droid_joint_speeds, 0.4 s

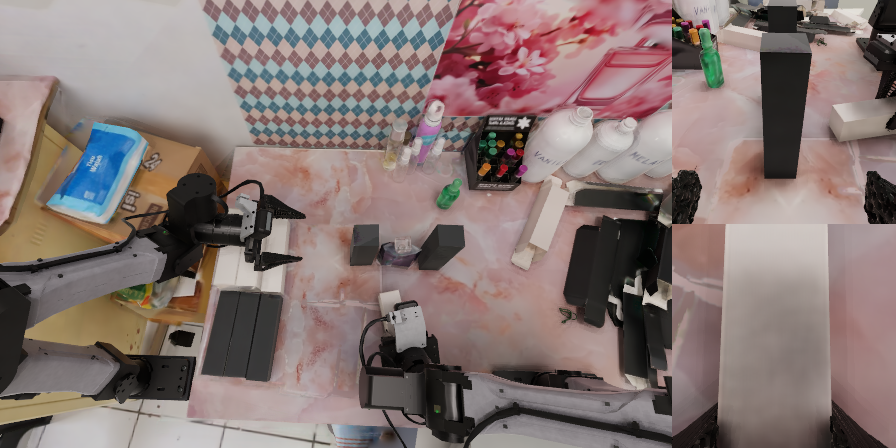R joints 88 96 49 -35 30 74, 95 -115 26, 51 10 -85, 21 -98 1, 39. L joints -30 95 40 29 57 23, 256 85 141, 0 -97 -24, -100 0 0, 83. Camera 59 -1 725, 36 2 -93, 3 -100 -1

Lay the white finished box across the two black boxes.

[-0.02, -0.54, 0.24, -0.45, -0.08, -0.60, 0.61, 0.00, 0.00, 0.00, 0.00, 0.00, 0.00, 0.12]
